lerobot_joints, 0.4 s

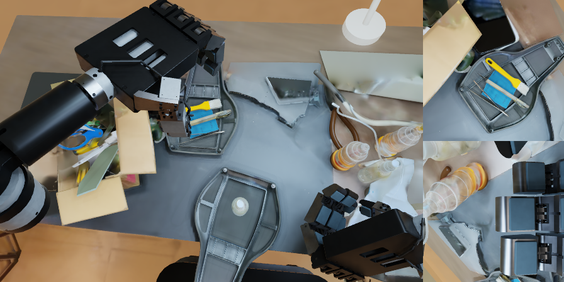R joints 144 -60 -134 -50 87 95 -143, 453 -182 66, 85 -6 -53, 10 -96 25, 0, tips -114 -75 122, -89 -85 113, -54 -87 103, -34 -106 98. L joints -145 -50 -6 79 -159 28 -82, 589 140 195, -19 15 -97, 98 9 -17, 114, tips -113 43 143, -159 172 128, -135 195 128, -108 213 121. Camera 387 39 613, 31 10 -95, 8 -99 -8
{"right_j1.pos": 143.6, "right_j2.pos": -59.6, "right_j3.pos": -133.6, "right_j4.pos": -50.0, "right_j5.pos": 87.3, "right_j6.pos": 94.9, "right_j7.pos": -142.9, "right_grip.pos": 0, "right_thumb_x.pos": -113.7, "right_thumb_y.pos": -74.9, "right_thumb_z.pos": 122.0, "right_index_x.pos": -89.0, "right_index_y.pos": -85.3, "right_index_z.pos": 113.1, "right_middle_x.pos": -54.0, "right_middle_y.pos": -86.8, "right_middle_z.pos": 103.5, "right_ring_x.pos": -33.5, "right_ring_y.pos": -106.3, "right_ring_z.pos": 98.4, "left_j1.pos": -145.4, "left_j2.pos": -50.1, "left_j3.pos": -5.8, "left_j4.pos": 78.6, "left_j5.pos": -159.5, "left_j6.pos": 27.7, "left_j7.pos": -82.4, "left_grip.pos": 100, "left_thumb_x.pos": -112.9, "left_thumb_y.pos": 43.4, "left_thumb_z.pos": 143.1, "left_index_x.pos": -159.3, "left_index_y.pos": 172.1, "left_index_z.pos": 128.3, "left_middle_x.pos": -135.1, "left_middle_y.pos": 195.3, "left_middle_z.pos": 127.8, "left_ring_x.pos": -107.5, "left_ring_y.pos": 212.9, "left_ring_z.pos": 120.5}

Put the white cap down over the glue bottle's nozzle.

{"right_j1.pos": 144.0, "right_j2.pos": -60.1, "right_j3.pos": -134.1, "right_j4.pos": -48.9, "right_j5.pos": 86.9, "right_j6.pos": 95.2, "right_j7.pos": -143.4, "right_grip.pos": 0, "right_thumb_x.pos": -113.5, "right_thumb_y.pos": -74.8, "right_thumb_z.pos": 122.2, "right_index_x.pos": -88.9, "right_index_y.pos": -85.3, "right_index_z.pos": 113.5, "right_middle_x.pos": -54.0, "right_middle_y.pos": -86.6, "right_middle_z.pos": 103.4, "right_ring_x.pos": -33.6, "right_ring_y.pos": -106.4, "right_ring_z.pos": 98.5, "left_j1.pos": -145.4, "left_j2.pos": -50.1, "left_j3.pos": -5.8, "left_j4.pos": 78.6, "left_j5.pos": -159.5, "left_j6.pos": 27.7, "left_j7.pos": -82.4, "left_grip.pos": 100, "left_thumb_x.pos": -113.0, "left_thumb_y.pos": 43.7, "left_thumb_z.pos": 142.9, "left_index_x.pos": -159.2, "left_index_y.pos": 172.0, "left_index_z.pos": 128.3, "left_middle_x.pos": -135.0, "left_middle_y.pos": 195.2, "left_middle_z.pos": 127.8, "left_ring_x.pos": -107.4, "left_ring_y.pos": 212.8, "left_ring_z.pos": 120.6}
